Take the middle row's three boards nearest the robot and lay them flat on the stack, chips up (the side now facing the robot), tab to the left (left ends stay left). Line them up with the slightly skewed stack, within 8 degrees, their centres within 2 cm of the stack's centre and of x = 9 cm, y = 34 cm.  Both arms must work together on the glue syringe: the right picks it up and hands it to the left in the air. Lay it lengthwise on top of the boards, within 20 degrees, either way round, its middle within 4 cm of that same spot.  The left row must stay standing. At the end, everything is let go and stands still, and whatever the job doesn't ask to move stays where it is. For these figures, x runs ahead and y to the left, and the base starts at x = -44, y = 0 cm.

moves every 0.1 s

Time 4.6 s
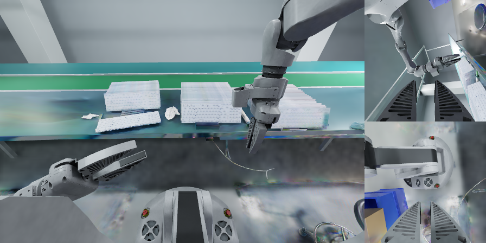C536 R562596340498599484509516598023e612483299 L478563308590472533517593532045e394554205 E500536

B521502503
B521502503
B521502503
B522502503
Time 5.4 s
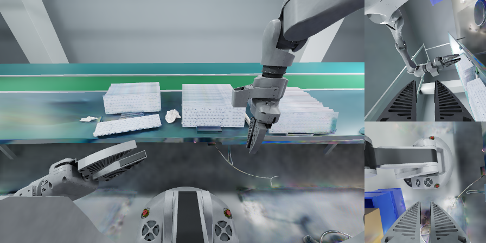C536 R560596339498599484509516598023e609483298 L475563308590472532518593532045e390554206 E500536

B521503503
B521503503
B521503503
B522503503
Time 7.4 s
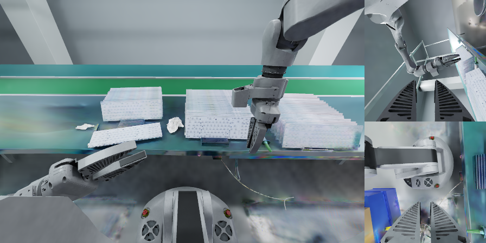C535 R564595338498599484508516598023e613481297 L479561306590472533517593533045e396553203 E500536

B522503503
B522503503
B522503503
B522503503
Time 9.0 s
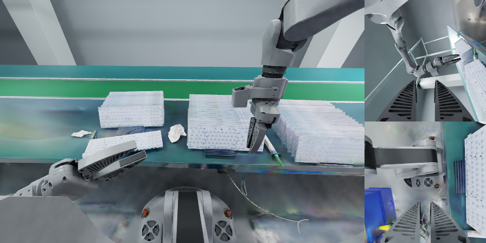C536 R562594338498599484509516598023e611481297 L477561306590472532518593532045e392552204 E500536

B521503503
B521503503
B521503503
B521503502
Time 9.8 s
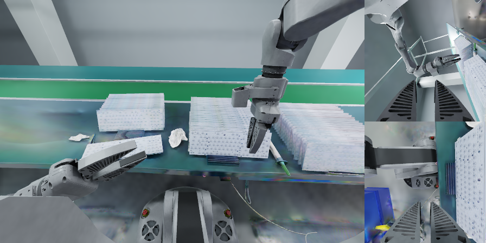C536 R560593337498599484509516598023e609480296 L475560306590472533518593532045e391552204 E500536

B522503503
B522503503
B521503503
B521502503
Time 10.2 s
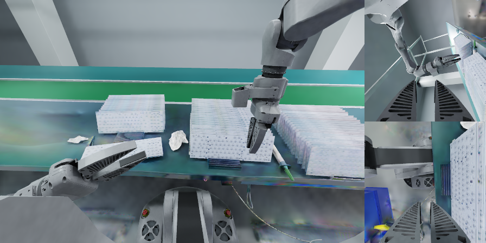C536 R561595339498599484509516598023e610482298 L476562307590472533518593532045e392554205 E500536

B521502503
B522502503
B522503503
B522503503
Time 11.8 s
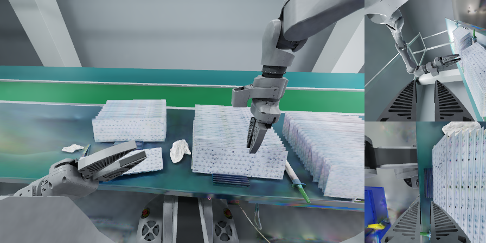C536 R563597340498599484509516598023e612484299 L478564308590472533517593532045e394555206 E500536

B522503503
B522503503
B522503503
B522503503
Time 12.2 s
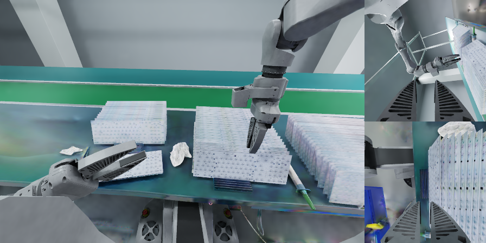C535 R562595346498599484508516598023e612481306 L478561314590472533517593532045e394553212 E500536

B521503503
B521503503
B521502503
B522502503
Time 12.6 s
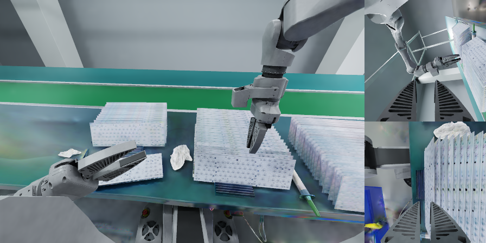C537 R561597339498599484509516598023e611484298 L477564307590472533517593532045e393555205 E500536

B522502503
B522503503
B522503503
B517503502
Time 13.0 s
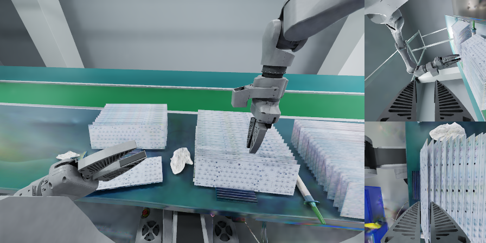C536 R561594340498599484508516598023e610481300 L476561308590472533517593533045e393552205 E500536

B512503501
B507502500
hold
hold
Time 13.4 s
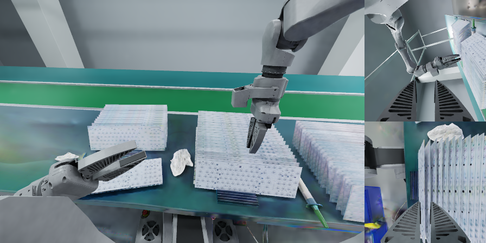C536 R560594338498599484510516598023e609481297 L475561307590472532518593532045e390552206 E500536

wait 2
R500505498
R500510495
R499520489
R499527486499499500500
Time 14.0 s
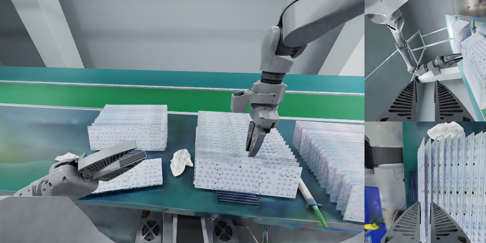C536 R560599337498599485509515598023e610483297 L475561307590472532518593532045e390552206 E500536

R499525487
R500519488
R501515490
R501513490e505511501
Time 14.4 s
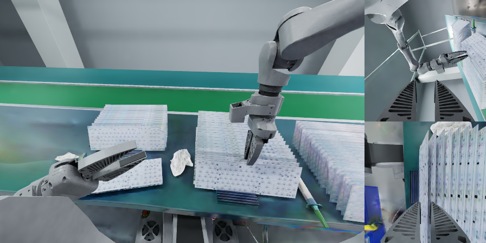C536 R559605334498599485508515598023e611486298 L475561307590472532518593532045e390552206 E500536

R501511488e506510499
R500508487
R499505486
R498503483
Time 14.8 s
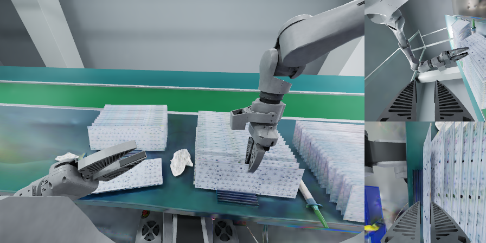C536 R559608329498599484508516598023e613488298 L475561307590472532518593532045e390552206 E500536

R498501489499500501476
R499500495500500501476
R500498499500500500493
R501497500
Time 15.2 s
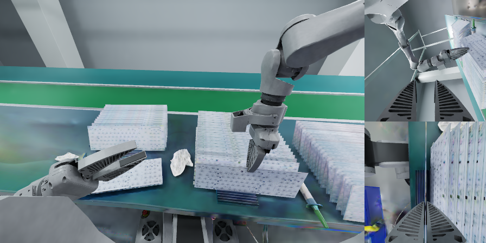C536 R559608327498599484508516598002e614488296 L475561307590472532518593532045e390552206 E500536

R501486501
R500476504
R494465504497504504497
R488459504494507507497e504496492
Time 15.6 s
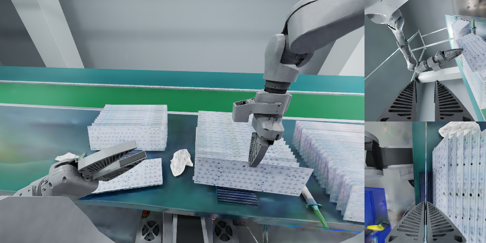C536 R557598326494598480511521597002e614485295 L475561307590472532518593532045e390552206 E500536

R481456502492510510497e504499494
R479456500491511511497
R476457498489512512497
R475459498489513513497
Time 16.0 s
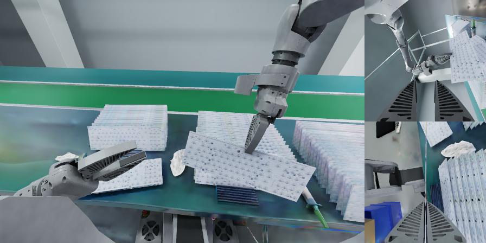C536 R548580325475591468521537591002e615485293 L475561307590472532518593532045e390552206 E500536

R473465497487514514497
R471470497486514515497
R471474496486515515497
R471474495485515515497
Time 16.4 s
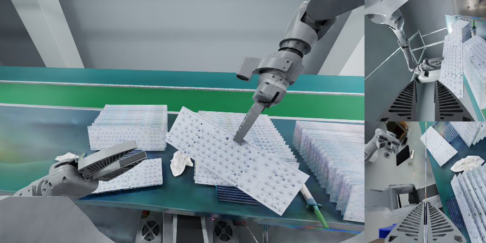C536 R536568323450577460527558577002e616488293 L475561307590472532518593532045e390552206 E500536

R471474495485515515497
R471474495485515515497
R471474496485515515497
R472474496485515515497
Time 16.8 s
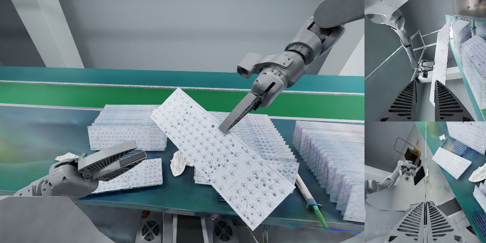C536 R523557321427554459526578557002e620495291 L475561307590472532518593532045e390552206 E500536

R472475496486514515497
R473475495486514515497
R480482495488511511497
R486488496491508508497
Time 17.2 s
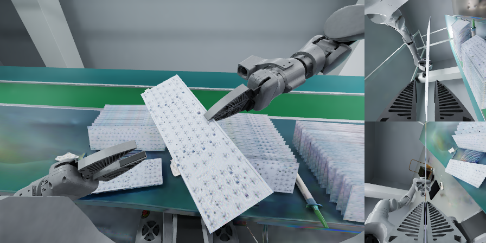C536 R514548320413535465520589540002e624501287 L475561307590472532518593532045e390552206 E500536

R493495497495504504497
R498499499
hold
hold
L507498502
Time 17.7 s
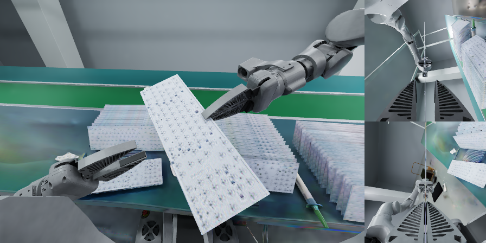C536 R512546319411531467518592536002e625502286 L476561308591472532518593532045e390552206 E500536

L513495504
L525489508500499500494
L533486512500499500494
L530486511501499499486
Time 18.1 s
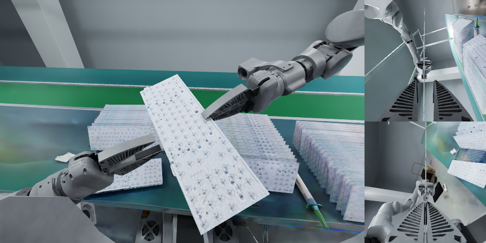C536 R512546319411530467518592535002e625502286 L486558310590472533517594531036e391554207 E500536

L524488510501499499489
L514492507501499500481
L507494504501500500487
L502496503500500500480
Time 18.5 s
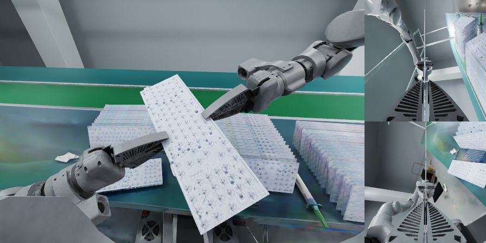C536 R512546319411530467518592535002e625502286 L491556312590472533518593531012e391556209 E500536

L501497502500500500488
L501498501
L500499501
R500500500500500500521 L498499500
R500500499500500500521e500494499 L496500499
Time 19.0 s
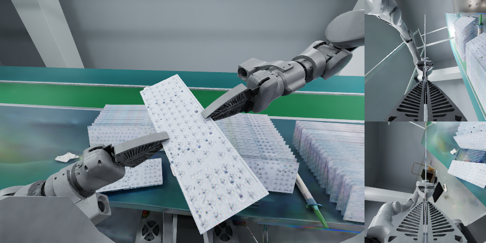C536 R512547319411530467518592535012e625502286 L490555313590472533518593531003e391556208 E500536

R501501499501500500517e499494499 L486504496
R500500500 L477510493500498500498
R505515499504497495500 L473520499498492503498e513495474
R510528498507494491500 L472527506497486506498
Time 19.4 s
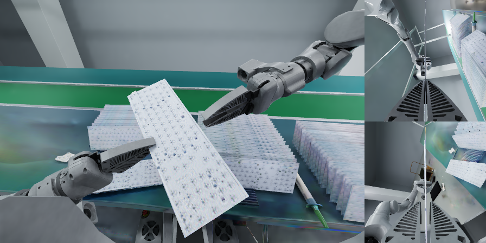C536 R513550319413535466521590539021e624500286 L482561312589475539512594532003e394554202 E500536

R515539499511491487500 L472531512495481507498
R519546500513490484500 L473533517495478508498
R523545502514489484500 L472532517494477507498
R526542503514487484500e492494510 L470530517493476506498
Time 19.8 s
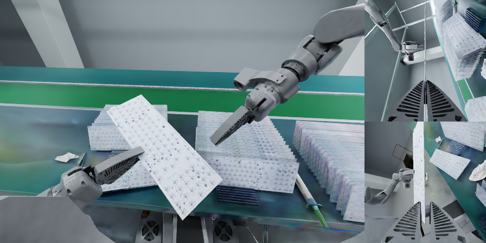C536 R522567320428559463531575558021e621497290 L471574318575488565494596526003e406551187 E500536

R527538506514487484500e492494511 L469529516491476504498
R530538506512487484500 L470527514490476503498
R533534510513487484500 L470526513490477502498
R532530513513486485500 L469525512490477501498
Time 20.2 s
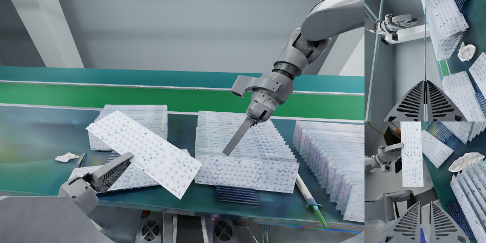C536 R534582324450579465534556576021e618494294 L460585324552501586484598508003e422547175 E500536

R533525517513485486500 L468524511489478500498
R535522518513484486500 L468523510488478500498
R536518520512484485500 L469522509488478499498
R535514522512484485500 L468521508488478498498
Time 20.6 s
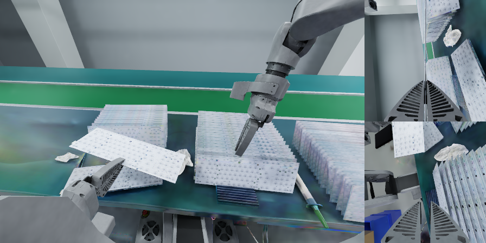C536 R547590332474592472525534590021e614489297 L449596328525517595486598487003e438545170 E500536

R534511524512484486500e490490506 L468521506487478497498
R534508525511484486500e491490504 L468521504487479496498
R525504519508487490500 L469520503487479496498e515500500
R519503513506491492500 L469520503487479496498e506506503
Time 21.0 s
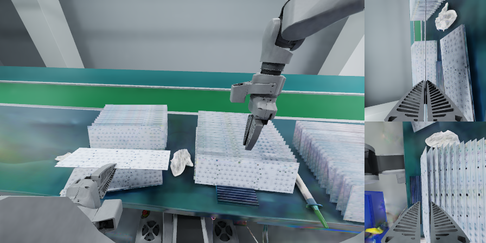C536 R558593341494598482512518598021e610486299 L439605330499535594499594465003e450546169 E500536

R511501506503495496500 L475521501489484497498
R506500502501498498500 L481522502493488497498
R505500500 L488518502497494499498e487514506
R505500500 L493515501e472509503
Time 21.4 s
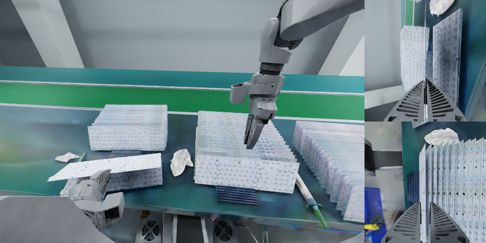C536 R559593343496599484509516598021e610485299 L433614330488543589507590457003e451551171 E500536

R505500500e497493499 L499508501
R505500500e497493499
R502499501
L499498500
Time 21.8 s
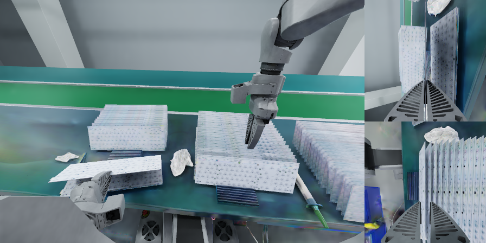C536 R560593343497599484509516598021e609483299 L433615330488543589506590457003e447552172 E500536

L499499500
hold
hold
hold
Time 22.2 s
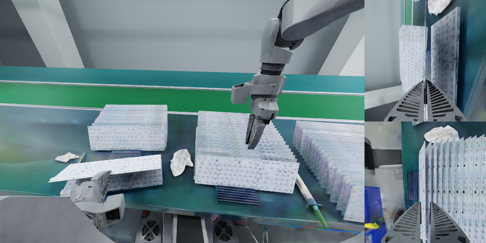C536 R560593342497599484509516598021e609483299 L433615330488543589506590457003e446552172 E500536

hold
R499505498 L500505501
R499510496 L500509501
R498520490 L499514503e484508505
R499527487499500499500 L499518503501500499498e481510506
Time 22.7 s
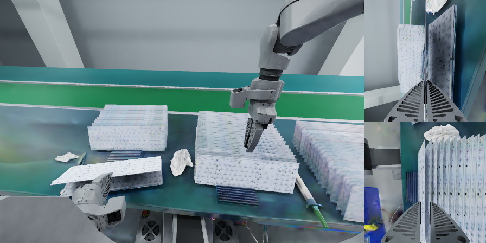C536 R560598342497599485509515598021e610485299 L433619330488543589507590457003e444554173 E500536

R499525487 L500513503
R499520489 L500507502
R499515491 L499503499500500500514
R499512492 L499504495500500500514
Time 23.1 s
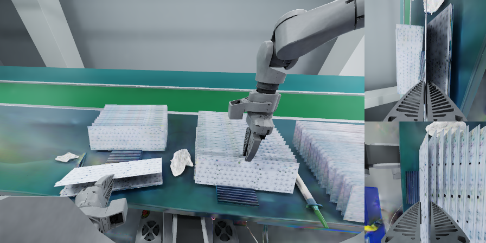C536 R559605339498599484509516598021e610488300 L433622331489543590508590458004e442555174 E500536

R499509490 L501511487500500501512e492491496
R499508488 L502517481e492488495
R498505485 L504517476
R498503483 L504513474
